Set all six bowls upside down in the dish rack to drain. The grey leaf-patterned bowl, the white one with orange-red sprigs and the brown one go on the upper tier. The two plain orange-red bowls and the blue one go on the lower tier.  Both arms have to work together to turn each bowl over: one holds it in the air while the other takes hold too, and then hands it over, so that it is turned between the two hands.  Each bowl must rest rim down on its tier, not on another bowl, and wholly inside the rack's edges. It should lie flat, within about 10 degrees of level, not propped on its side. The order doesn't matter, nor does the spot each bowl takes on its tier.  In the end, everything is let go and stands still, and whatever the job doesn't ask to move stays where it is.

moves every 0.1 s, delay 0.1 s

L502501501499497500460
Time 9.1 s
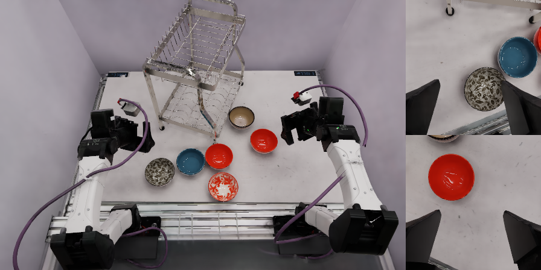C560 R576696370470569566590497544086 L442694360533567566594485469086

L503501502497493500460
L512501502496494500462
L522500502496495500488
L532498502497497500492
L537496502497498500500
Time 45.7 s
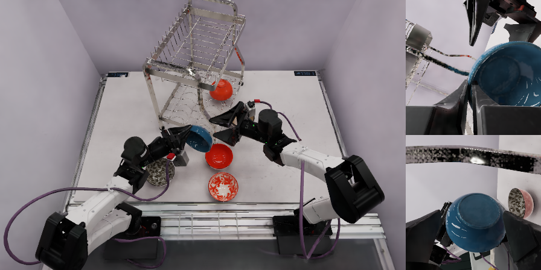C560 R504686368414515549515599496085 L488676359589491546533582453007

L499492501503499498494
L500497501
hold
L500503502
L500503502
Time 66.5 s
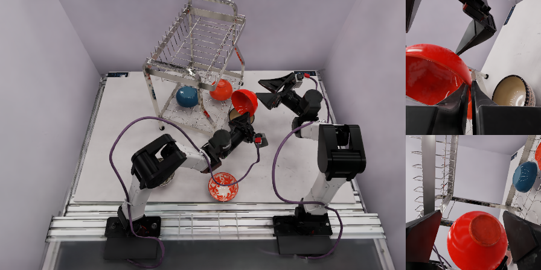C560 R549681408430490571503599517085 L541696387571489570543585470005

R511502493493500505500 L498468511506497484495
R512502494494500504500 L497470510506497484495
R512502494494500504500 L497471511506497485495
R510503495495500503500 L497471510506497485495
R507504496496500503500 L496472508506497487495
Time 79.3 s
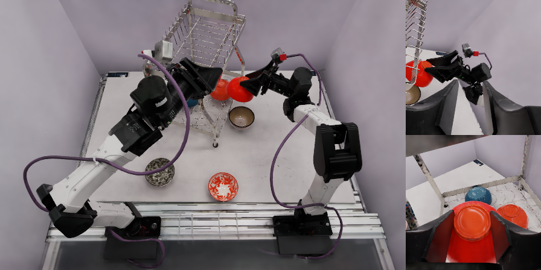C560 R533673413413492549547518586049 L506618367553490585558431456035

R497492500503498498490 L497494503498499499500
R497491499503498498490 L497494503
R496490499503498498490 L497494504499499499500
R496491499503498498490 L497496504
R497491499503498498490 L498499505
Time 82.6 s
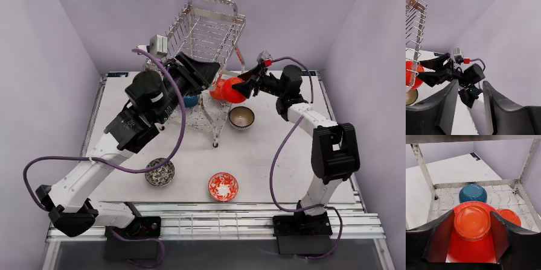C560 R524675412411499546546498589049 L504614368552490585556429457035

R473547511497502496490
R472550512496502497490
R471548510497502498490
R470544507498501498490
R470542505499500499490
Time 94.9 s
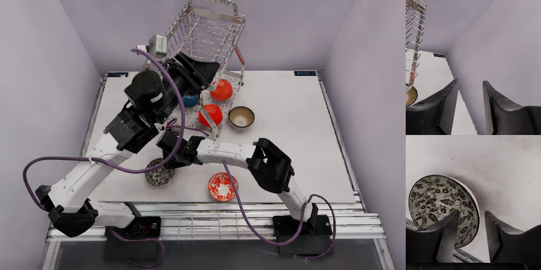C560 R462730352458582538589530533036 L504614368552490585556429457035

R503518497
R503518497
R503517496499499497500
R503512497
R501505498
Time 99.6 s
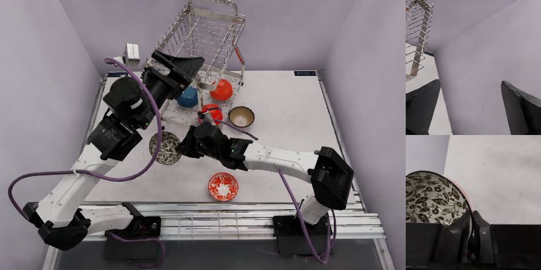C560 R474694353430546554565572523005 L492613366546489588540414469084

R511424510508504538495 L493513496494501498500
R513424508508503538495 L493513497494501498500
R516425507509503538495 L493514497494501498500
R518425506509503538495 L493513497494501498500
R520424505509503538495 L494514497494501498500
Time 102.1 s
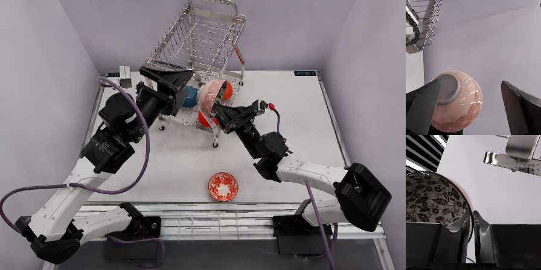C560 R505647363445457572474591533005 L488621361546497589519403486084

R511472499507500513495 L506510496498502501500
R511472497507500512495 L503506497
R511471495507500511495 L502506498
R511471495507499511495 L502506498
R511471495507499511495 L502506498
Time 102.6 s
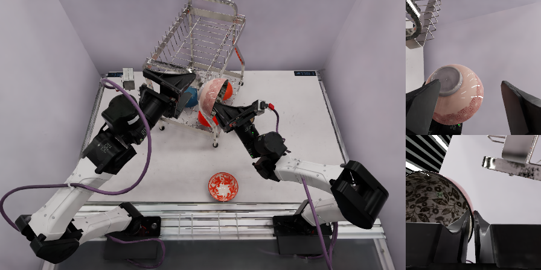C560 R505647365447457573472590533005 L489623360548498588519403488084

R510471494507499511495 L502505498
R509473494507499510495 L502504498
R507476495506499508495 L501502499
R505483496505499506495 L500502499
R503491498503500503495
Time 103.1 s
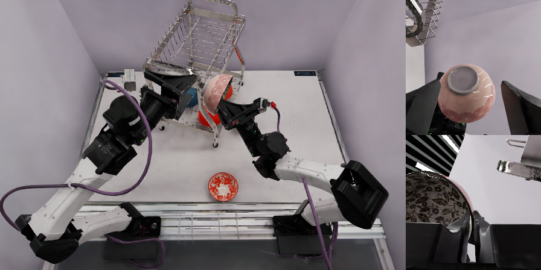C560 R508641364451449571465586537005 L490624359549499587519403488084

hold
R498503500
R497504500
R497504500
R497504501
R498504500
R498504500
R498504500
R498504500
R498503500
R498503500 L505500503
R498503500 L510500506
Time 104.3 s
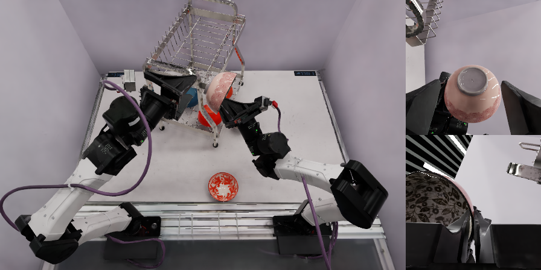C560 R508639364453447570462584539005 L490624359548499587519403488084

R499502500 L516500508500501501500
L517497508
L517495509
L513488507
L507483504504500497500
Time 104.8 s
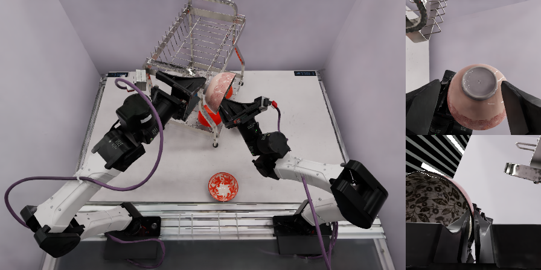C560 R508640364452448571463585538005 L496629362550504587523403492084

L504479501505500497500
L505479500505500497500
L507481500504500497500
L508483501504500497500
L504483501504499497500
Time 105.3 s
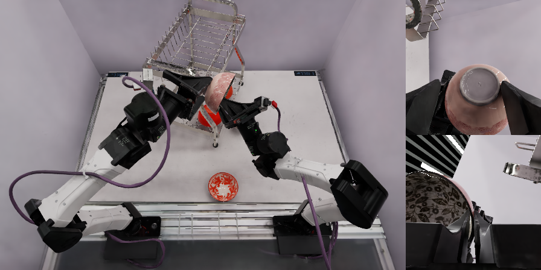C560 R508640364452448570463585538005 L499630362550504586523403492084

L502484501504500497500
L501484500503500498500
L501485500503500498500
L501485500503500498500
L500485500503500498500
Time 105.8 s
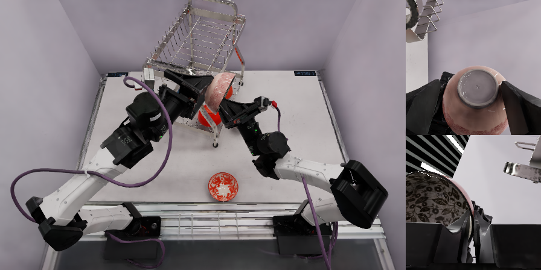C560 R508640364452448570463585538005 L500629363549504587522403491084

L500487500503500498500
L500490499503500498500
L500495500
L500498500
hold
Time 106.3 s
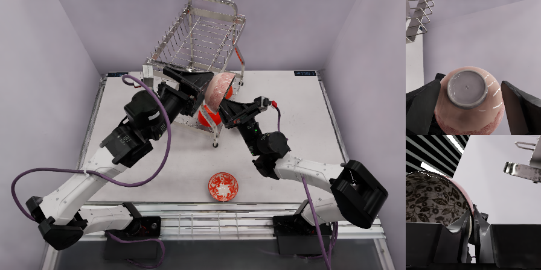C560 R508640364452448570463585538005 L500626363550500587521403488084

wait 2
L500502500
L500503500
L500503500
L500502500
L500502500
L500503500
L500502500499500501460
L500502500499500501460
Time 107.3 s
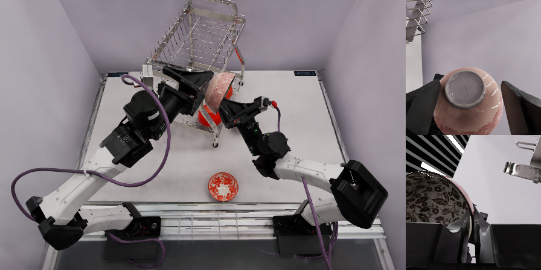C560 R508640364452448570463585538005 L500625363550499587520403488079

L500502500499501501461
R499503501 L499499500500500499484
R499503501 L499499500500500499484
R499503501 L499499500500500500484
R499503501
R499503501
R499503501
R499503501
R499503501
R499503501
R500503502
R500503502
R499503501
R499503501
R499502501
R500502501
R499502501
R499502501499500499531
R499502501499500499531
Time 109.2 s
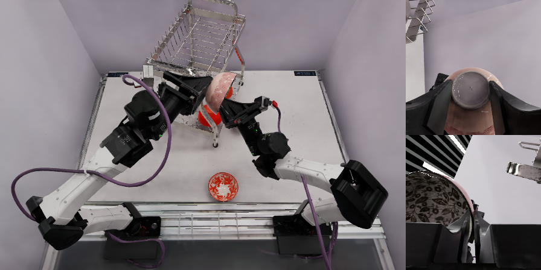C560 R508639364452447570462584539007 L500626363550501587521403489051

R499502501499500499527 L500498500
R499503501 L500493500502500497490
R498503502 L500490500502500496490
R498503502 L500490500503500496490
R499502501 L500490500502500497490
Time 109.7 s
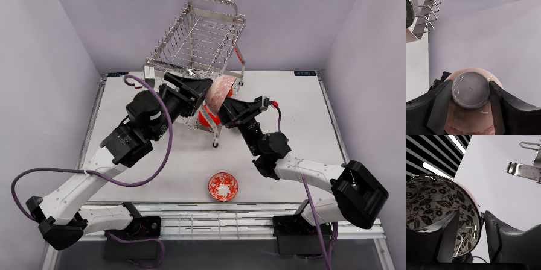C560 R508639363452447570462584539035 L500628363550504587524403491051

R502501497501499501500 L500490499502501497490
R506500494502497502500 L500492498502502498490
R512504491502497502500 L497491498502502498490
R518504489503497502500 L494490499
R518513495500499498500 L491489504503501502490
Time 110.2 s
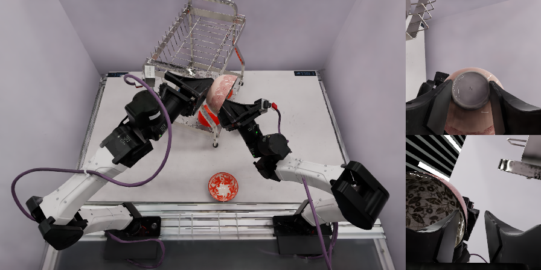C560 R509643363450450571464586536035 L501627362552502586522403489051

R515522502497501493500 L488487507505500505490
R509525505495501491500 L489487507505499507490
R505534514491503486500 L494489515506498511490
R504539521488505482500 L499491523506497514490
R503532518490504485500 L500498522504497513490
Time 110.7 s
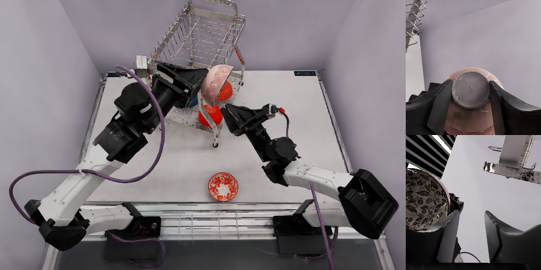C560 R514651364448458575472591532035 L498619365551496586524405481051

R503535520489505483500 L500499524505497515490
R503538522488505481500 L500498524505497516490
R506543526486506478500 L499491529508497518490
R508542528485506477500 L499489533509496518490
R509536527486506477500 L499494533509496520490
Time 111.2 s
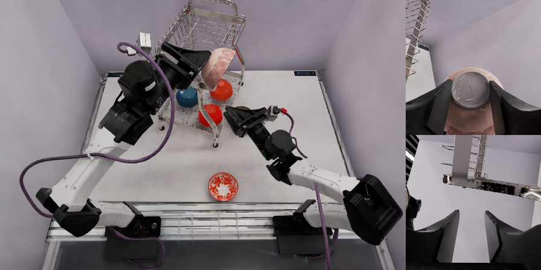C560 R517666372448483583495598517035 L498613375548494587538411473051

R509532526486506478500 L499496533508496520490
R511531524486505477500 L498498534508496521490
R512533523485505477500 L497500534508496521490
R515536523484506476500 L495503533508497521490
R515539522483505476500 L495505533507497521490
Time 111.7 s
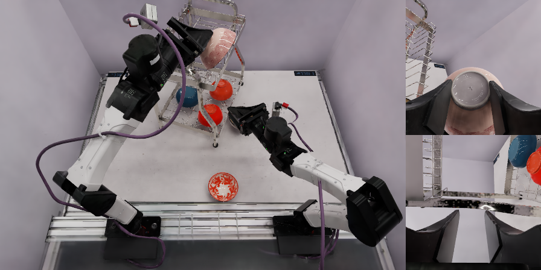C560 R521678380453512588521598498035 L499607389545491589555424464051

R518541521483506476500 L493507533507497522490
R521539521483506476500 L492509533507496522490
R523536520483506476500 L491513532506497523490
R525534520483506476500 L489516532505496523490
R528533519484506476500 L488518532505496523490
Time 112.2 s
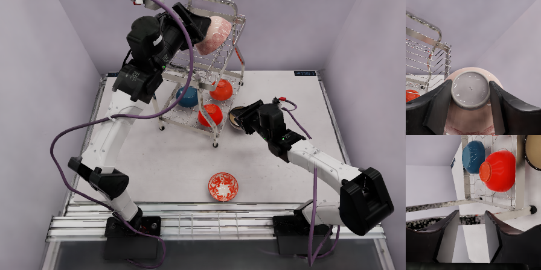C560 R526692385464542584545586476035 L497606401544490589570442459051

R529533517483506476500 L486521532504496524490
R531533515483506476500 L486523531504496524490
R532532515483506475500 L485523532503496524490
R532529516484506476500 L486525531503497523490
R532528517484506477500 L486525531502497522490
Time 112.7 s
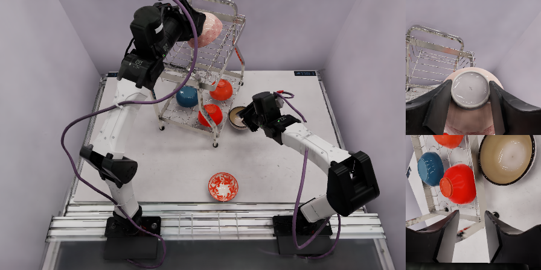C560 R534704390482565573564565458035 L493610414542493591584464459051

R532526517485506478500 L488528530501497522490
R532525516485506479500 L490529528501497521490
R526518511489504484500 L492524519500498516490
R525517510490504485500 L494525516499498515490
R524515508491504486500 L495521514499498514490
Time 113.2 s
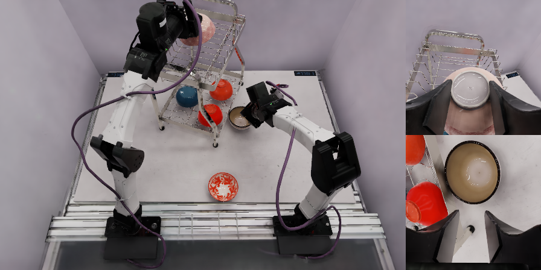C560 R542713395500580561573541445035 L490617424540497592590483460051

R523513511492504486500 L496520515499498513490
R521512511493504488500 L496520513499498512490
R520510509494503489500 L496521511498498510490
R518507509496503491500 L496519508498498509490
R516505510497503492500 L497518508497498508490
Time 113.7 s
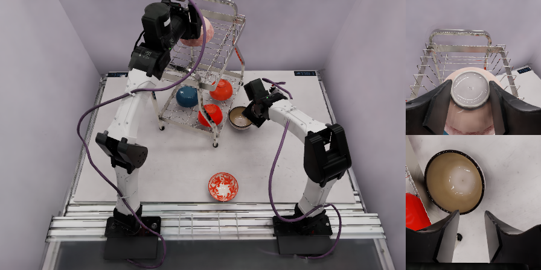C560 R546718397510585553576528441035 L491621428540500592591493460051

R515505510497503492500 L498520510497498508490
R515506511497503492500 L499521510497498508490
R515506510497503492500 L499520509497498507490
R515505509498503493500 L497514505497498506490
R513502507499502494500 L497511503497498505490
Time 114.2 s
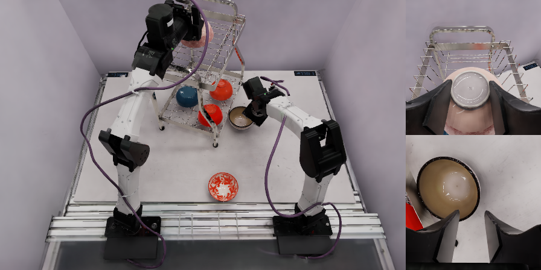C560 R548720398515586549577521439035 L492625431540502592592498460051

R512500507500502495500 L496509502497498504490
R510499507500502496500 L496509500497498504490
R510499508501502496500 L495509500497498503490
R510499508501502496500 L496508500498498503490
R509500507501502497500 L496507500498499503490
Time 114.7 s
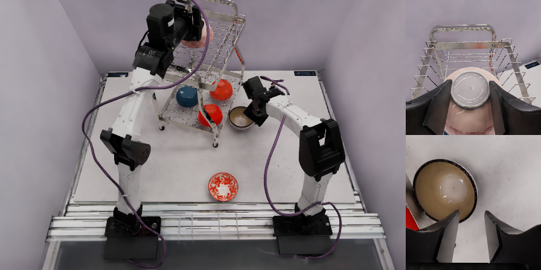C560 R549720399517586548577519439035 L492625431540503591592500460051

R506501504 L497507500498499502490
R502500502 L498506499
L498504500
L499502499
L498498498
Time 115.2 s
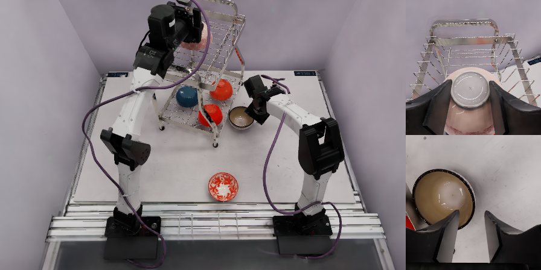C560 R551720400520585548576518438035 L491628432539506592592501460051

L499496499
L499495498
L498491497
L498491497
L499491497
L499491497
L499492498
R498502502501500501500 L500493501
R497503506502500501500 L502495505503500498490
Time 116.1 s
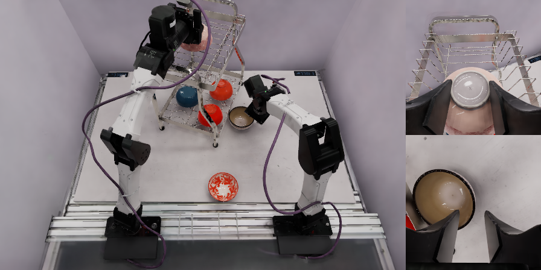C560 R551720400520585548576518438035 L491629432539508592592501460051

R497508505 L505504511502500499490
R498513505501500501500 L509515518500500499490
R497518506 L511523523
R497522505 L513530528
R498525504 L514534530
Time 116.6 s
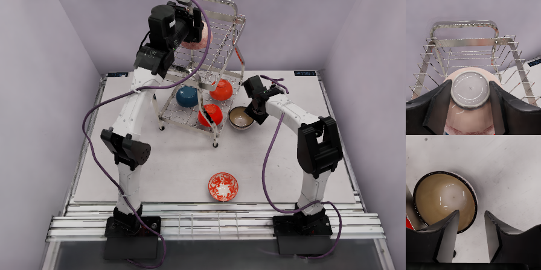C560 R550722402520585549576518438035 L492628433539505592592501461051

R498522502 L513532526
R498519502 L511527522
R498516501 L509520518
R498516501 L509518516499500500490
R498516500 L509521517
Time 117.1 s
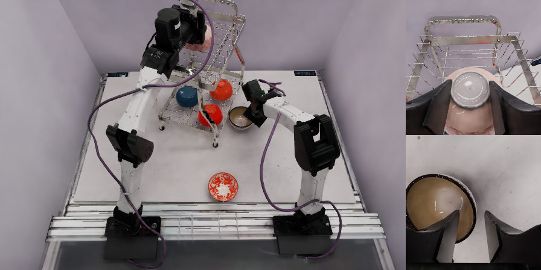C560 R550728402520585548576518438035 L494633437539505592592501461051

R498517500500500500500 L510525518
R498517499 L509526517497500501490
R498515499 L508524515497500501490
R498512498 L508520513
R498509499 L507517512
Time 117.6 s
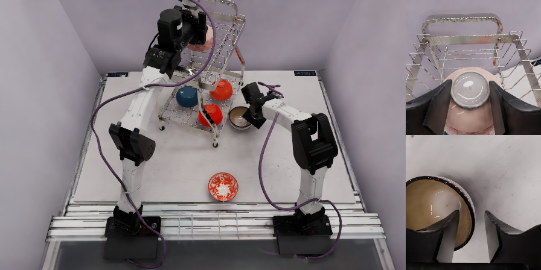C560 R550732402520585548576517438035 L495636440539506592592501461051

R498507499 L507516511
R498507498 L506516511
R498507498 L506518510
R498507498 L506518510
R499506498 L505514506
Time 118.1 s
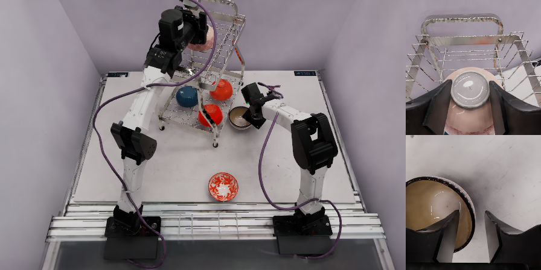C560 R550732402520585548576518438035 L496638441539506592592501461051

R499504499 L503506503
L500497500
L499493498
L499493498
L500495498
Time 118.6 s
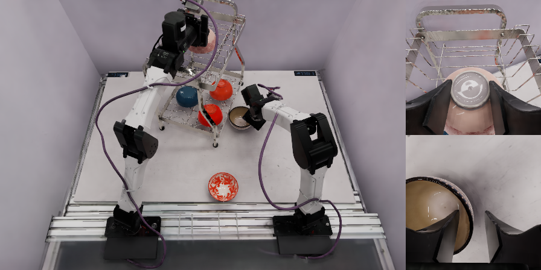C560 R550734402520585549576518438035 L496641443539509592592501461051

L500496498
L500496498
L499496498
L499496499
L499496499
L500497498
R501500499499500500464 L500496498501500499520
R501500499499500500464 L500497499501500500520
R501500499499500500477 L499498499500500500518
R501501499499500500493 L499506498497500501500
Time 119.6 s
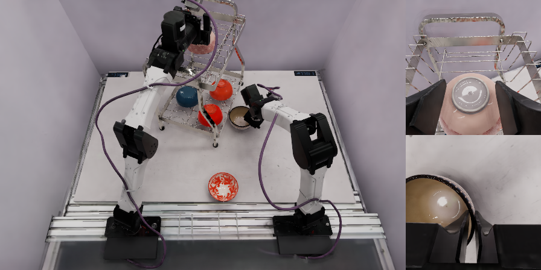C560 R550733402520585549576519438008 L496639443539505592592501461069

R501501498499500500493 L499511498495500502500
R500501498499500500493 L500512498495500502500
L499512499495500502500
R502499498 L499503499499500500500
R503497498499499500493 L499493499502500499500
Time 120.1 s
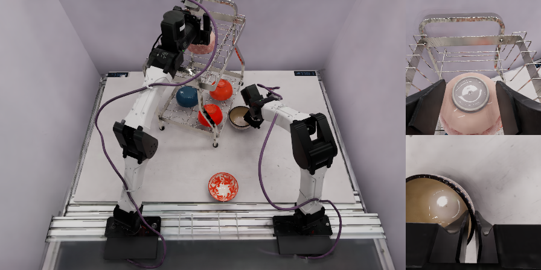C560 R550733402520585549576519438008 L496639443539506592592501461070

R506493496 L499484498505500498500
R509488494499499499493 L499479497507500497500
R509480493 L499475495507500496500
R509472492500499501493 L498472493507500495500
R505458499505500506493 L501475490504501493500
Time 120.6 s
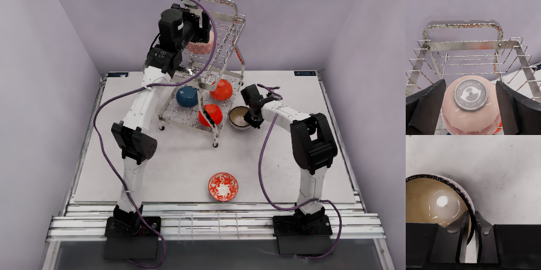C560 R550733402520585548576518437008 L495634441539502592592501461070

R500446508511501510493 L504478488502502491500
R494441517516501513493 L506482489501502490500
R492433519522501517493 L511485485499504489500
R492429517525502521493 L517488481497505488500
R493428515527503523493 L523494479494506487500
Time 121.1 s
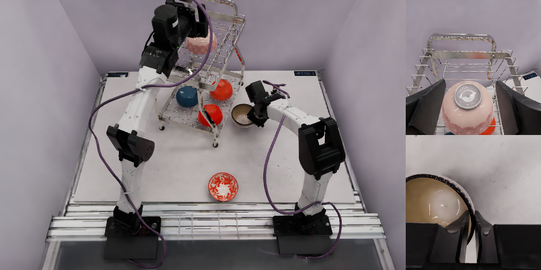C560 R552725399516585550575522438008 L494625437539496592592493461070

R492427516528504525493 L527498478492507487500
R489427518530503526493 L527504479491508487500
R487428517530503526493 L526509480489507487500
R486428516531502526493 L526512480489508488500
R486425516532502526493 L527507480490508487500
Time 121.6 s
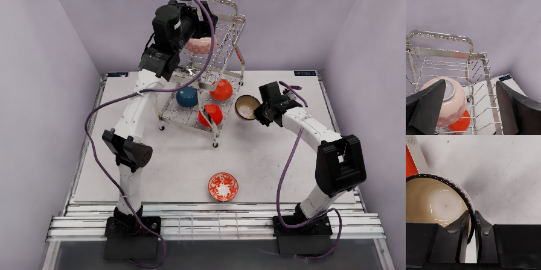C560 R552713397505578562566544440008 L500620428544494590587479456070

R486422516533501527493 L527507479490508488500
R487420515533501527493 L528505479490508487500
R489428516529501522493 L522508486492507491500
R489427515529500522493 L522509485492507491500
R489425512530500523493 L523511484491507491500
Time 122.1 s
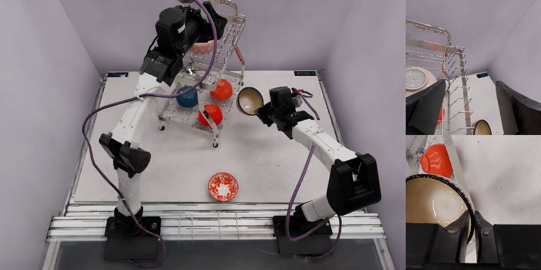C560 R550701396492564576552568448008 L507618419549495587579461453070

R491422508532500524493 L526511481490508490500
R492426509529500521493 L523508485493507492500
R492420509531500522493 L523506484493508491500
R493428511527499518493 L517508491494506494500
R494427506529499520493 L520508487493507492500
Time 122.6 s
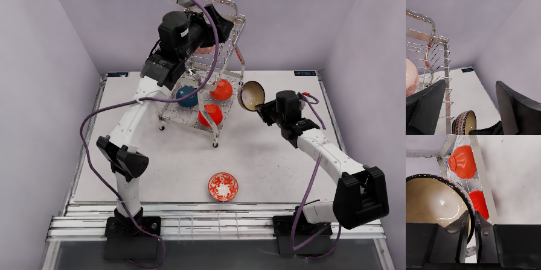C560 R549694395487552584540580456008 L512618413553497585573451453070

R495421502530499521493 L524508483492508491500
R495425503529499519493 L522509486494507493500
R496418500531498521493 L523505483494507491500
R496424503528498518493 L518505490496506494500
R497423499530498519493 L520506487494506492500
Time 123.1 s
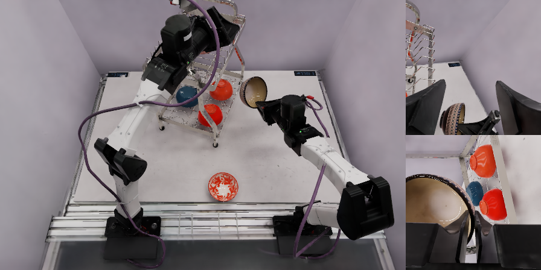C560 R549687394482539590527590467008 L517617407557497582565440453070

R498418495532498521493 L523506484493507491500
R498423495530498519493 L520507487494507493500
R498427496527498515493 L517507492496505495500
R499421495529498517493 L517506491495505494500
R501418490531498520493 L520507486493507492500
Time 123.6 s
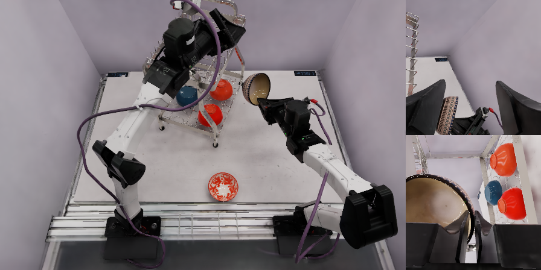C560 R549680393480526594516596477008 L520616403560497580558433454070

R501424489529498518493 L520508487494506493500
R501428491527497515493 L516508491496505495500
R502422488529497516493 L517506490496506494500
R504419483531497519493 L520507486494507492500
R503425483529497517493 L520509487494506494500
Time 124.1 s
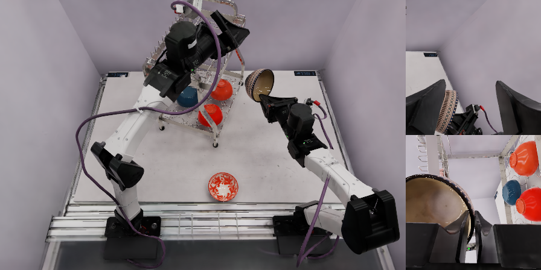C560 R549674392479515597506599486008 L523616399562496578552427455070

R502428485527497514493 L517508491496506496500
R504423483529497516493 L518507489495506494500
R506424478530497518493 L520509486493507493500
R505429478528497516493 L519510487494506494500
R507426475530497517493 L522511484493507494500
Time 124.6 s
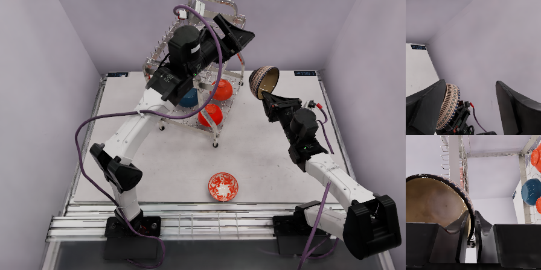C560 R550667389478501598493600497008 L527616393566496575543420458070

R506429478528497514493 L517510490495506496500
R508429475529497516493 L520513487493507495500
R509429471530497517493 L522515484492507494500
R509433473528498515493 L521515486493507495500
R508436475526498513493 L517513490495506497500
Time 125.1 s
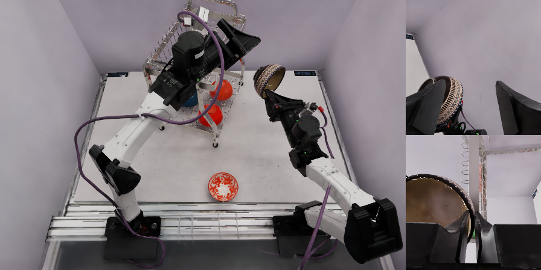C560 R550662387478490597483598506008 L530616389568497573537415461070

R508434474526498513493 L516510492495505496500
R510435472526498514493 L516512490494505496500
R511436470526498515493 L518513488494506495500
R510438470526498514493 L518513488494506496500
R510440472525498513493 L517513490495505496500
